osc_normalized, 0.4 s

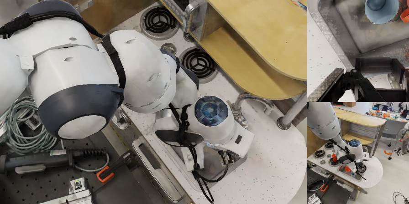R 613 -209 36, 21 -8 -97, 35 94 0, 54. Camera 267 -369 1144, 22 32 -92, 83 -55 0

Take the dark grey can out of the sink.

[0.083, -0.512, -0.036, 0.027, 0.044, -0.536, 0.69]
